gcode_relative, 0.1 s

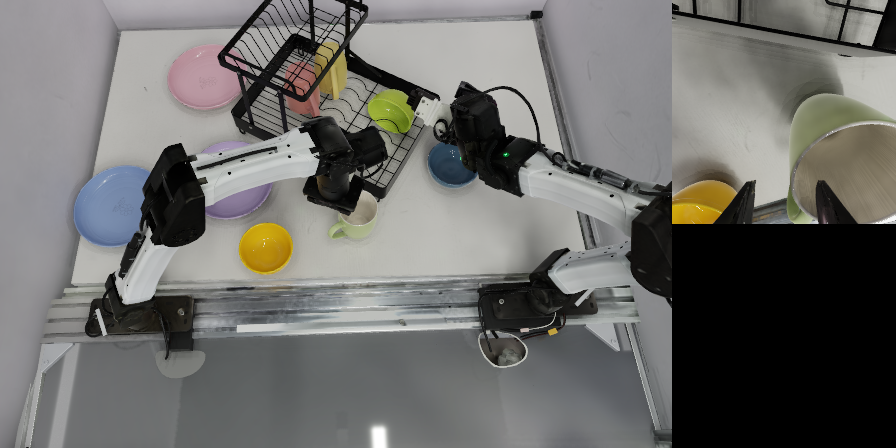R 353 -245 225, 93 -4 -37, -34 30 -89, 49. L 194 2 108, 7 -2 -100, -40 -91 -1, 43. Camera -240 3 1009, 40 0 -92, -4 -100 -2

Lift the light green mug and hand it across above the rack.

T1 G91 G1 X0.0 Y0.0 Z0.0 A0.0 B0.0 C0.0 S49.7
T2 G91 G1 X0.3 Y-1.1 Z-3.6 A0.0 B-0.2 C0.1 S41.5
